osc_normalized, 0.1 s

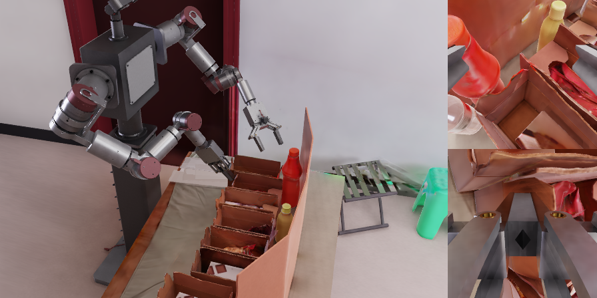R 400 3 182, 50 24 -83, 86 -5 50, 0. L 549 94 302, 60 -47 -65, -61 -79 1, 82. Camera 903 -1478 1393, -28 78 -56, 94 34 0

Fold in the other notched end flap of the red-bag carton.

[0.031, -0.001, -0.018, 0.000, 0.000, 0.000, 1.00, 0.000, 0.000, 0.000, 0.000, 0.000, 0.000, -0.99]
